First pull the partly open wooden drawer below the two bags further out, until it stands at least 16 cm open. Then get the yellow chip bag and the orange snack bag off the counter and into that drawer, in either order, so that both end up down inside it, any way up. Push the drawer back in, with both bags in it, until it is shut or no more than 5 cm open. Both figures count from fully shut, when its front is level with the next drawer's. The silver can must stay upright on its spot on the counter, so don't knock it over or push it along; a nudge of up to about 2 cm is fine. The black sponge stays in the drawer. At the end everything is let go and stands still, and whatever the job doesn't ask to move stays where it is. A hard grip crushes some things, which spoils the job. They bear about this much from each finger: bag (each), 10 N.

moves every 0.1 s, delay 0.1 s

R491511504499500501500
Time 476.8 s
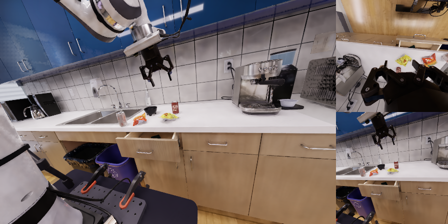C517 R494507376522596518404518520086e417417267

R482522508498501503500
R474532512497502504500
R470537516497502505500
R469539518498502505500
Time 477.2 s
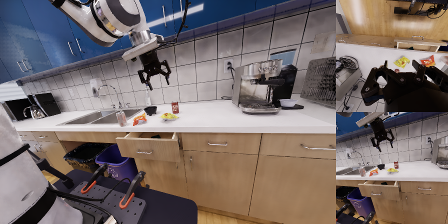C517 R488514377519597515403516520086e418417269

R469539519498503505500
R470538518498503505500
R470538518498503505500
R478527514499502504500
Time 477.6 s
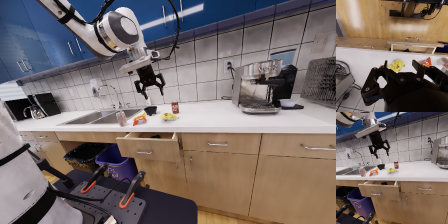C517 R480524381515598511403512521086e420416275

R478527515499502504500
R477529515499503504500
R472533517498503505500
R478526514499503504500
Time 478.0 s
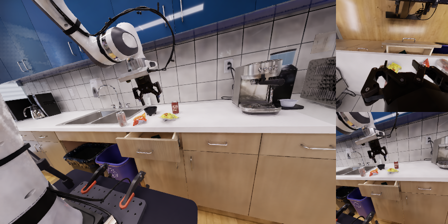C517 R472534384511599508403509522086e422416282

R477528515498502504500
R477530515498503504500
R473534518498503504500
R479527516499503503500
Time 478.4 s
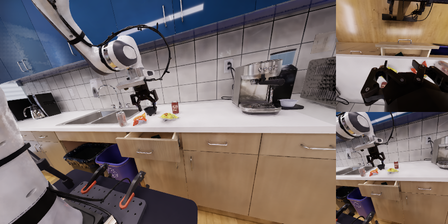C517 R465542387507600505403506523086e423416289

R480530516499502504500
R481533516498503504500
R480538517498503505500
R485529516498503504500
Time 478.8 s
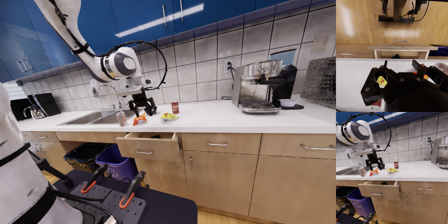C517 R459552389504600502403503524086e425417297

R488531515499502503500
R491530514
R491530513
R491528512500502502500
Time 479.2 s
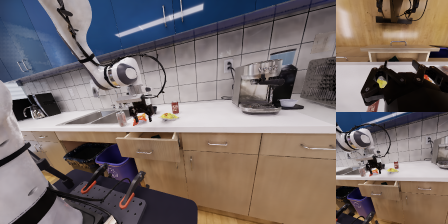C517 R456561391502600501403502524086e427420305

R492523511
R494518511
R496514511
R496512510
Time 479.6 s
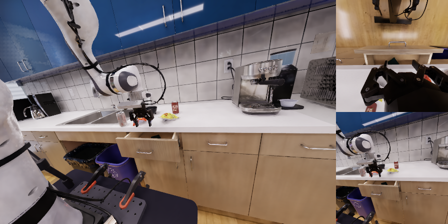C517 R454567391501600500403501525086e428422311

R497511509
R496511509
R496510509
R496509509500502501500
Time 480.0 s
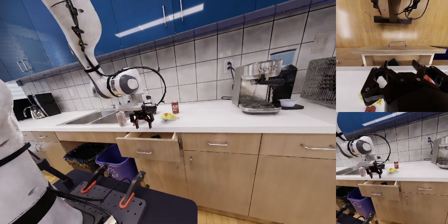C517 R454570391501600500403501525086e429423313

R497507509
R498504509
R498502509
R498501508
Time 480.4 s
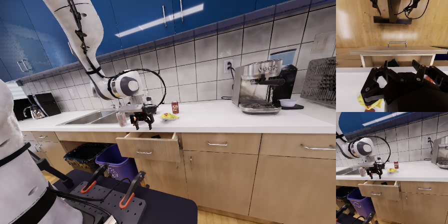C517 R454572392500600499403501525086e429423315

R498500507
R497500507
R498500506
R498501504
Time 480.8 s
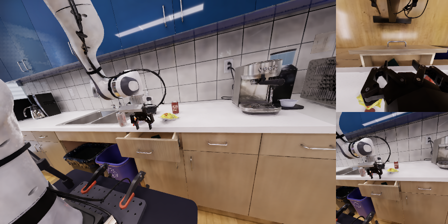C517 R453572393500600499403500526086e429424315

R499501502
hold
hold
hold
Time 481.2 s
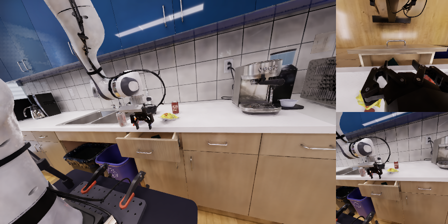C517 R453572394500600499404500526086e429424317

hold
R501512500
R501525500
R501533500
R501537499
R500534498
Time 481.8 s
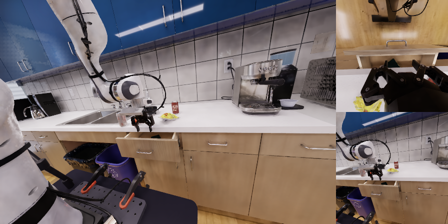C517 R453579393500600500404500527086e430427321

R500530498
R498520493
R497511487
R494503475
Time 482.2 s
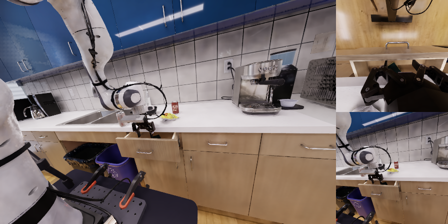C517 R453586392500600499404500527086e432430326

R490499462
R487497449
R483497436
R484496437
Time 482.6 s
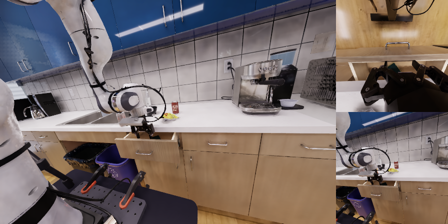C517 R451587387501600502404500527086e431429325

R484496437
R486495442
R488494449
R490494455
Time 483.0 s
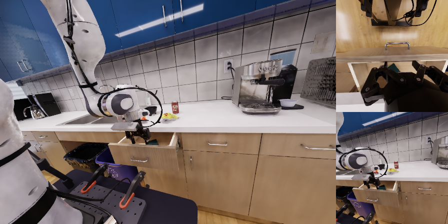C517 R447588374500600500404500527086e430426321

R493494465
R494494469
R495494472
R495494474
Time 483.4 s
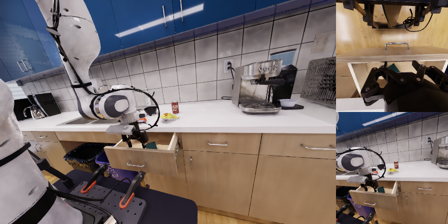C517 R446588368500600500404500527086e429425318

R496494474
R496494474
R496494474
R496494474
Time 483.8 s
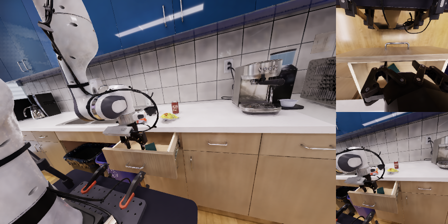C517 R445588365500600500404500527086e429424317

R497495476
R497495479
R498495482
R499495484
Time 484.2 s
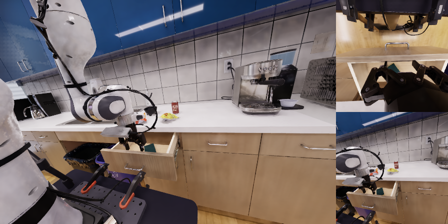C517 R444588363500600500404500527086e429424316

R499495485
R499495485
R499495485
R500496488
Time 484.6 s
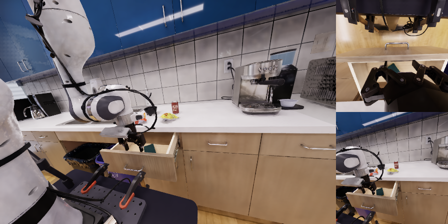C517 R444587362500600500404500527086e428423314

R501498492
R502499496
R503500499
R502500501
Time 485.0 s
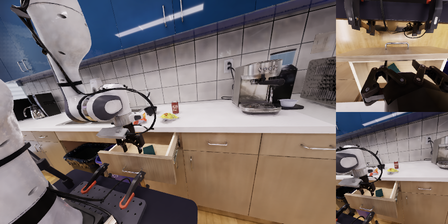C517 R443586359500600500404500527086e428422312

R502501501
hold
hold
hold
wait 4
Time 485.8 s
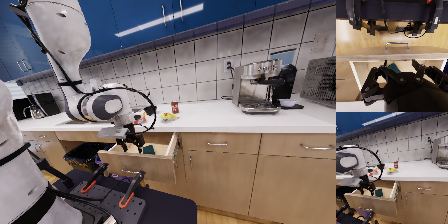C517 R444586359500600500404500527086e428422312

hold
hold
hold
hold
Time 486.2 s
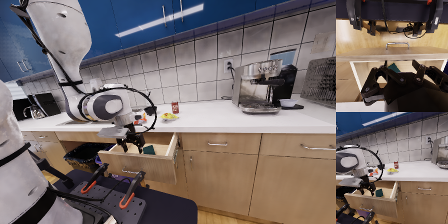C517 R444586359500600500404500526086e428422312

hold
R500490513503501499493
R500478524505502499493
R499462539508504498485
R497447550510506497491
R493437556512507496483
